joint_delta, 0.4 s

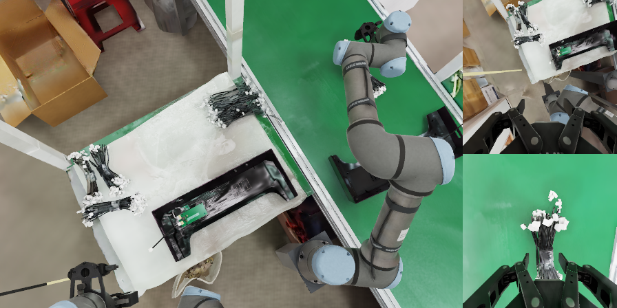R joints -125 -133 -70 -68 90 -35, 538 -809 75, 0 1 -100, 0 -100 -1, 68. L joints -50 -53 -102 -115 90 60, 241 296 419, 0 0 -100, -34 -94 0, 87. Camera 216 -30 1421, 20 -11 -97, -49 -87 0

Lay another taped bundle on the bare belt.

R574629382489500574500 L500500500500500500501
